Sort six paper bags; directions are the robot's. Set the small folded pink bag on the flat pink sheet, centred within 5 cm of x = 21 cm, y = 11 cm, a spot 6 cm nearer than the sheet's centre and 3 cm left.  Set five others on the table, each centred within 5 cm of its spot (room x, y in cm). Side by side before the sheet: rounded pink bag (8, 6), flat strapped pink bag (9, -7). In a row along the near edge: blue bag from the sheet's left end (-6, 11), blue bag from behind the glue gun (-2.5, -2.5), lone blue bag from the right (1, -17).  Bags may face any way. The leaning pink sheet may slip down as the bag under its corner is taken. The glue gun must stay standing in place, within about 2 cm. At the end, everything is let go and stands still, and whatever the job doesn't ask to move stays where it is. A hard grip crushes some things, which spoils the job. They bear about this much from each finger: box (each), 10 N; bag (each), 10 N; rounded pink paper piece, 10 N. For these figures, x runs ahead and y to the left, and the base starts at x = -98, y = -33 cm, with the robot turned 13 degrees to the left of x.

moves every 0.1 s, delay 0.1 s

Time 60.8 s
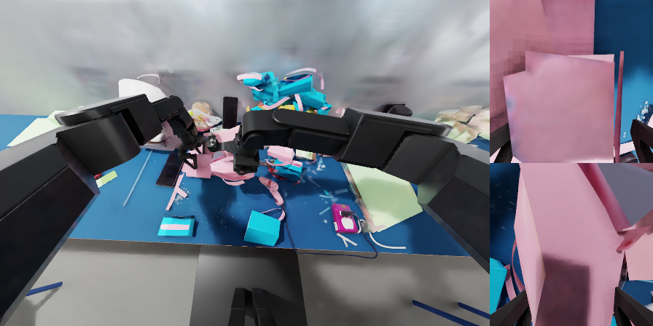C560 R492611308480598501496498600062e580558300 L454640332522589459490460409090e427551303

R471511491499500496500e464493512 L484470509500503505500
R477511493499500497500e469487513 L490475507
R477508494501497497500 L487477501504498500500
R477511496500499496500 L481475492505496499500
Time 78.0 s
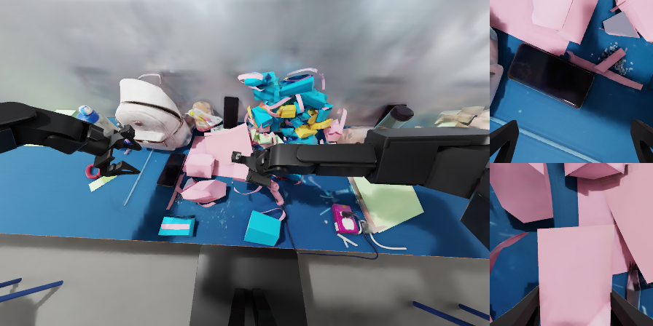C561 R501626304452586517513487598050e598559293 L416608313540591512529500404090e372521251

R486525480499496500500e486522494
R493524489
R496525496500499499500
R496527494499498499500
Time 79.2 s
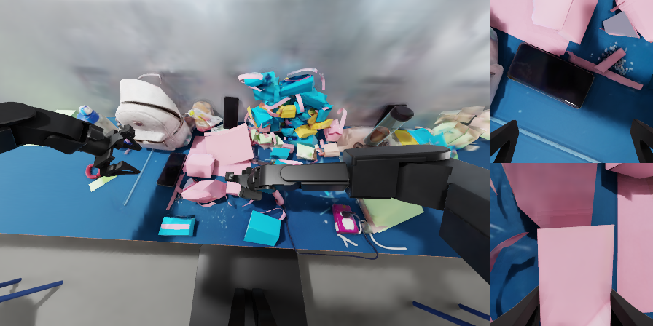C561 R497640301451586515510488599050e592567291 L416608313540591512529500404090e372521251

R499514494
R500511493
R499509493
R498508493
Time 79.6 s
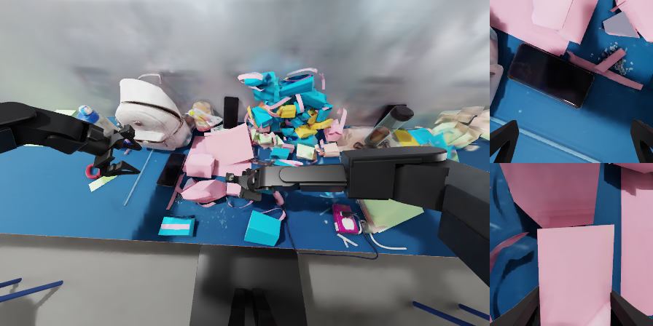C561 R498642301451586515510488599050e591568290 L416608313540591512529500404090e372521251

R498507493
R498508493
R499508493
R499505495
hold
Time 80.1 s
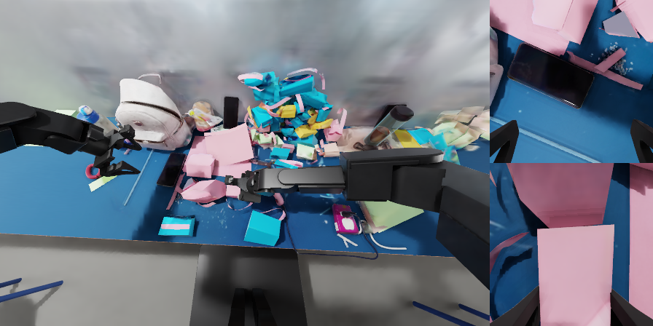C561 R497644299452586514509489599050e591569290 L416608313540591512529500404090e372521251

hold
hold
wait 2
R500499499500500500516
R500499500500500500516
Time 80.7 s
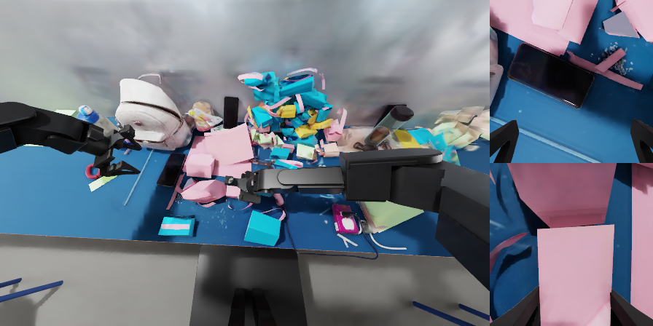C561 R497644299452586515509488599056e591569290 L416608313540591512529500404090e372521251

R500499499500500500510
hold
hold
hold
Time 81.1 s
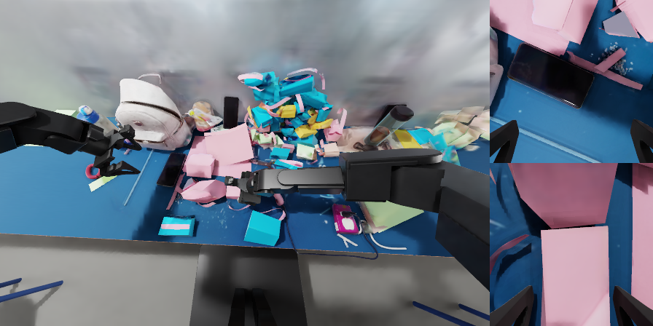C561 R497644299452587514509488599065e592568290 L416608313540591512529500404090e372521251

R505489498
R510480497
R513463496
R517453500
R518442507502501502534
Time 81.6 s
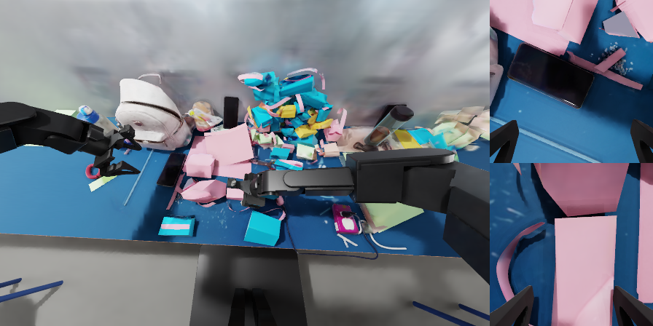C561 R503637295454588513508490599065e597565289 L416608313540591512529500404090e372521251

R520438511502501502535
R527440514502502501521
R532443518502504500500e538467489
R533457518502504500500e535473486
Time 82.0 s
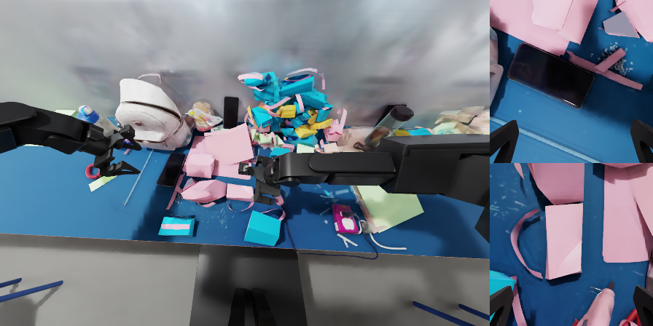C561 R514618300456589515511489599099e609554288 L416608313540591512529500404090e372521251

R531470517502504500500
R533477518502504499500
R520481513502502500500
R522486513502503499500
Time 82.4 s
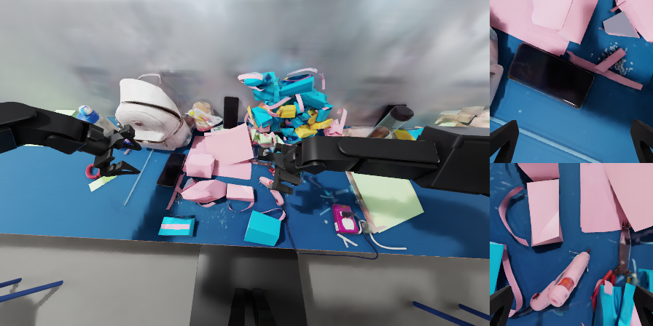C561 R526612305459590518516488598099e619547283 L416608313540591512529500404090e372521251

R526490514501503499500
R536490519501505499500
R529491519502505498500
R526498520502505498500
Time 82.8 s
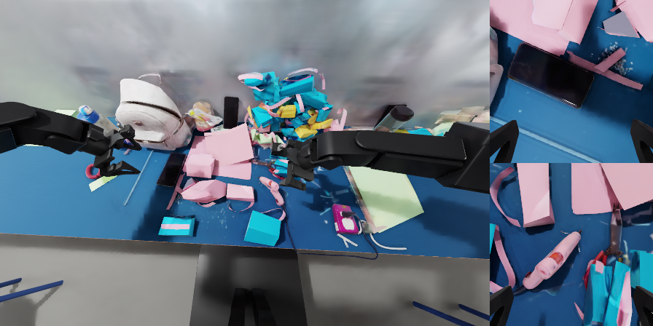C561 R536611308461590518518489598099e625542279 L416608313540591512529500404090e372521252

R526503518501504499500
R536507522501506497500
R530504518502506497500e511495488
R522507516502504498500e506500491
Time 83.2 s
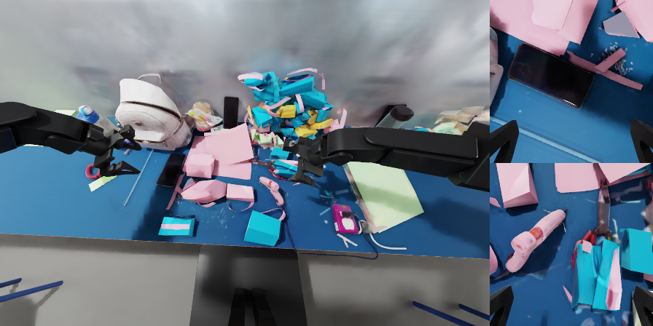C561 R545614313464591520522487597099e628541276 L416608313540591512529500404090e372521251

R516512510501503500500
R520516510500504498500
R518512508500503498500
R516508508501503498500
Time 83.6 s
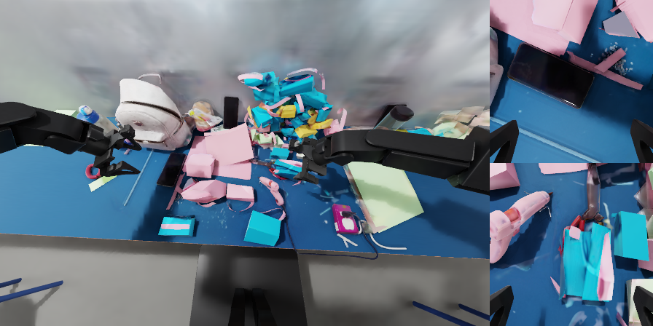C561 R549619316464591522523486596099e629542274 L416608313540591512529500404090e372521251

R514507505500503499500
R512506504
R512506504
R512505504
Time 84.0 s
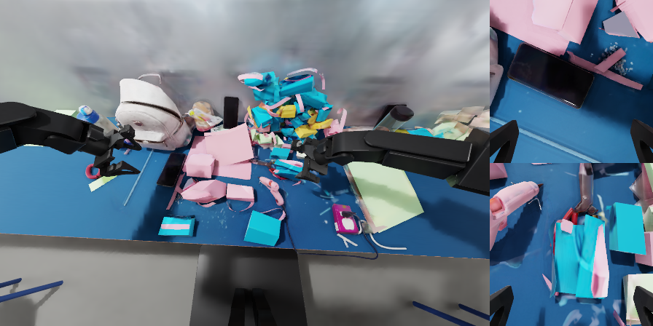C561 R551622317465591522525486596099e629542274 L416608313540591512529500404090e372521251

R512505502500502498500
R512505503500502498500
R510505501
R509503502
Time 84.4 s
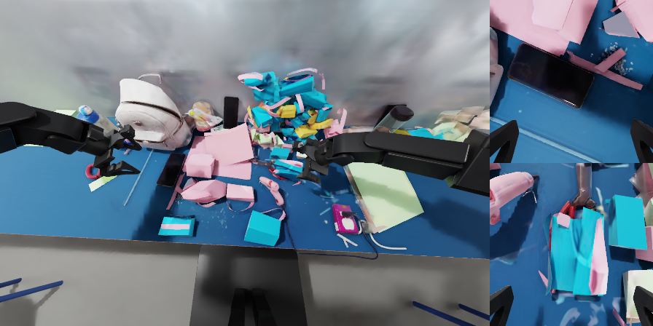C561 R553624318466591523525486596099e629542274 L416608313540591512529500404090e372521251

R506500501
R505499501
R505499501
R505499501
R505499501
R505499501
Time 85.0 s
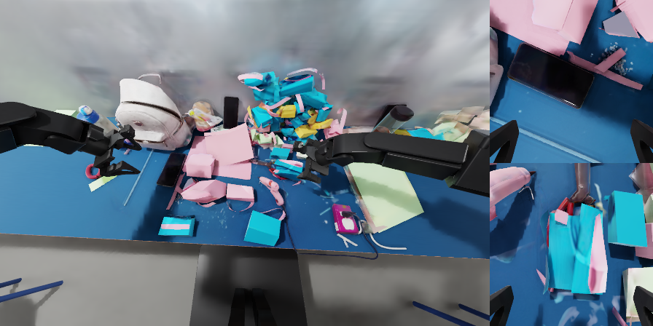C561 R554625318466591522526486596099e629542274 L416608313540591512529500404090e372521251

R503498501
R501498500
R500498500
R500498500
R500498500
R500498500
R500498500
R500498500
R499498500
R499498500
R499498500
R499498500
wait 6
R499509502
R499518504499500500500
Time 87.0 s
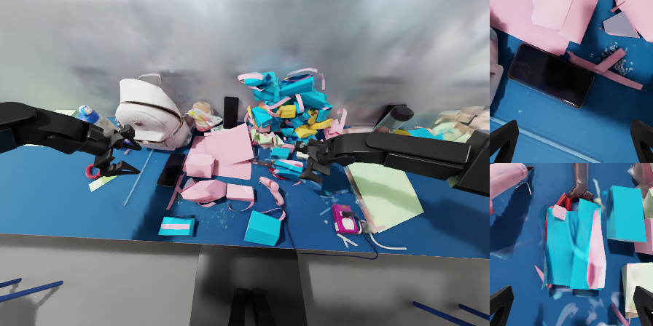C561 R555625319466591523526485595099e628543274 L416608313540591512529500404090e372521251

R499531504
R495536504
R494532503
R495527504
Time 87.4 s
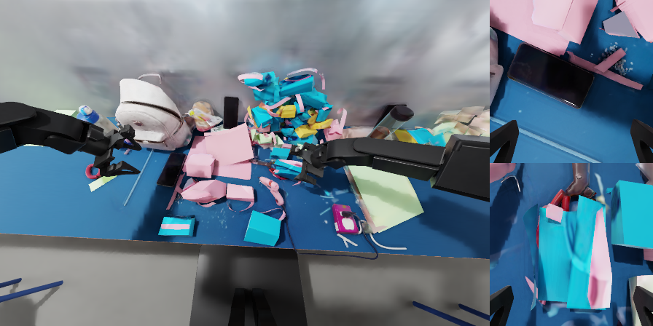C561 R553637321466591522526487596099e624548277 L416608313540591512529500404090e372521251

R495523504
R494523503
R496516500498501500495
R500508499498501500495
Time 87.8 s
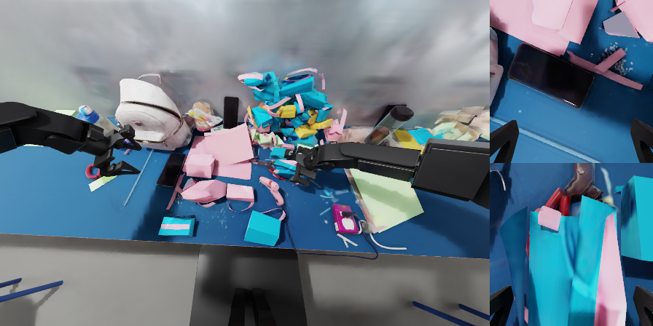C561 R551643322466592522526487596097e621552279 L416608313540591512529500404090e372521251

R501503499499500500495
R501502499500500500495
R501501499500501499495
R501502498499501499495
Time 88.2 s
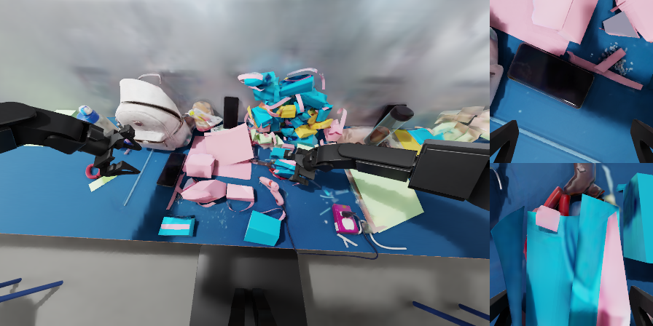C561 R552643323467592522527487595088e620552279 L416608313540591512529500404090e372521251

R499501497499500500495
R499501498499500500495
R499500499500500500495
R499500500500500500495
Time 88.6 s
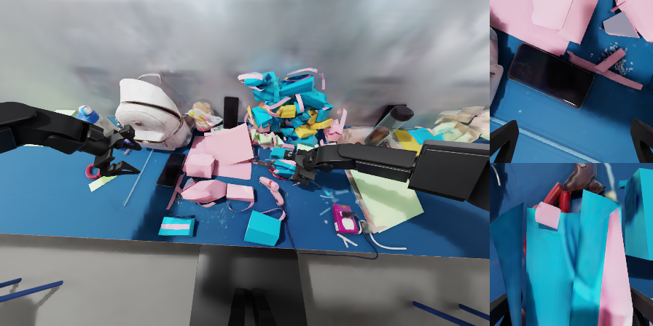C561 R552644322467592522527487595082e620553279 L416608313540591512529500404090e372521251

R499499500500500500495
R499499501500500500495
R499499500500500500495
R500498501500500500495
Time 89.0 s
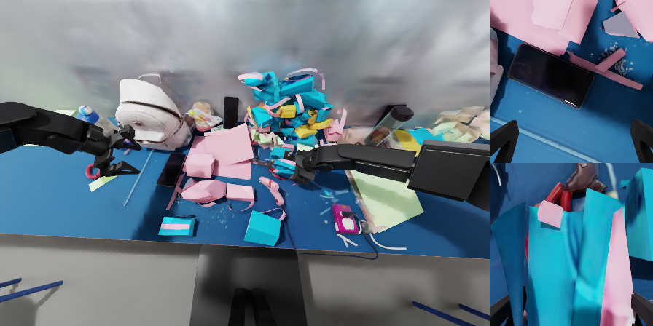C561 R551644322467592522527487596077e620553279 L416608313540591512529500404090e372521251

R499498500500500500495
R500498501500500500495
R501488499500500500508
R503479500
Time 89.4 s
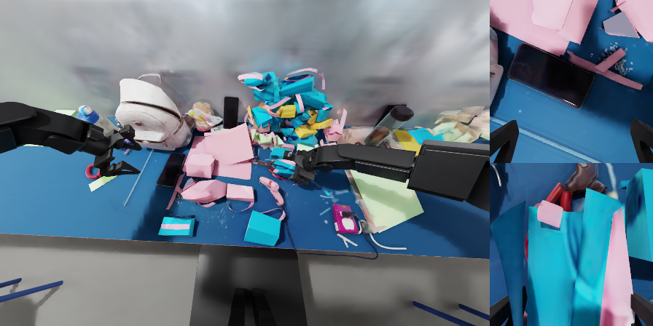C561 R552644322467592521527488595076e621552279 L416608313540591512529500404090e372521251

R502469500
R504463504e516484490
R503461507503499502500e515484491
R500464505502500503500
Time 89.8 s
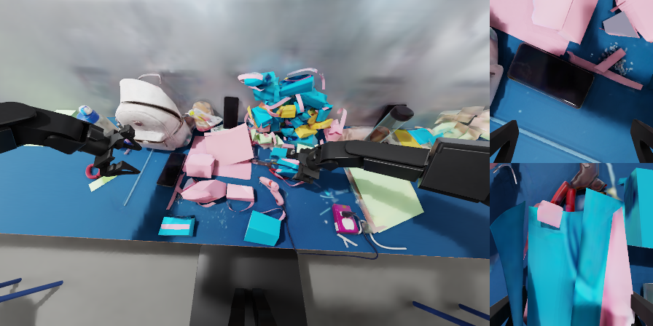C561 R553635320467593519527490596076e624549277 L416608313540591512529500404090e372521251

R501475503
R499482506503499501500
R499488505
R499489505
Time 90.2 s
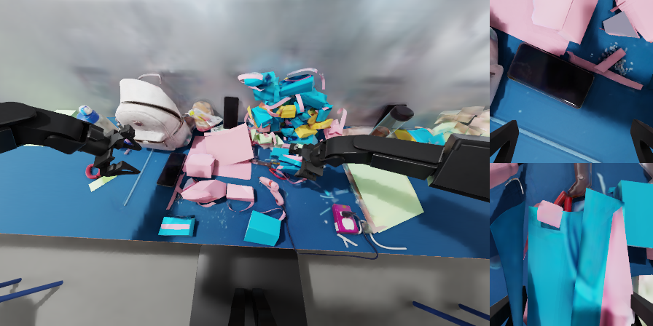C561 R553632320467592519527490596076e626547276 L416608313540591512529500404090e372521251

R500490505
R500490505
R500491504
R501494502
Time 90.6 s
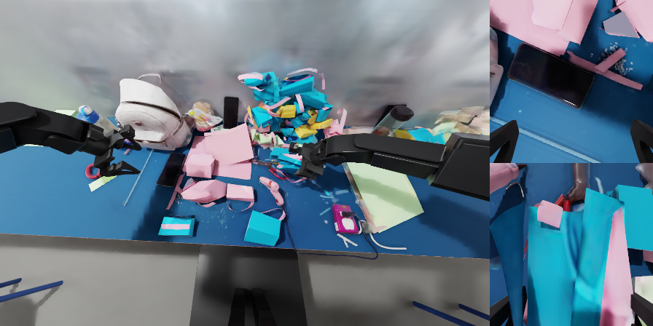C561 R553630321467592520527489596076e626547276 L416608313540591512529500404090e372521251

R501497501
R501498501
R500498501
R500498501
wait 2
R494489496
R488479491500499499500
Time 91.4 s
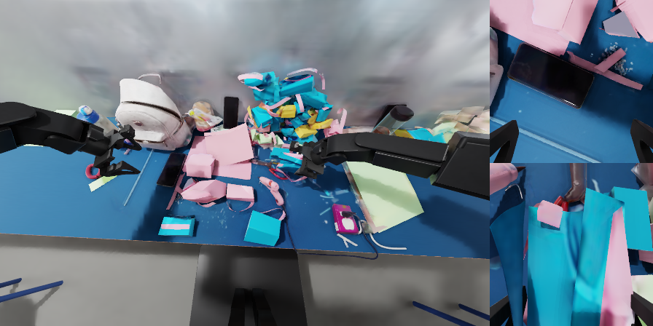C561 R553628320469593521527488596076e626545276 L416608313540591512529500404090e372521251

R476464484501497501500
R470456480501496501500
R465452474501495501500
R462452473501495501500
